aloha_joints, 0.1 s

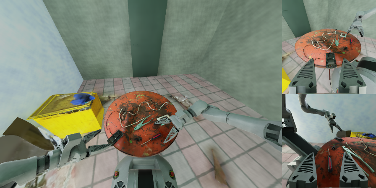R joints -14 -65 -70 -83 44 30 78, 308 -99 77, -34 85 -39, 93 37 0, 119. L joints 118 20 -41 -137 -18 13 -53, 270 265 83, 60 -55 -58, -68 -74 0, 119. Base. Camera 52 26 624, 78 0 -63, 0 -100 0
[2.061, 0.352, -0.717, -2.395, -0.315, 0.221, -0.925, 0.99, -0.244, -1.143, -1.220, -1.456, 0.768, 0.520, 1.367, 0.99, 0.000, 0.000, 0.000]

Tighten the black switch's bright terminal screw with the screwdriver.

[2.061, 0.352, -0.717, -2.395, -0.315, 0.221, -0.925, 0.99, -0.244, -1.143, -1.219, -1.456, 0.768, 0.520, 1.367, 0.99, 0.006, -0.009, 0.012]
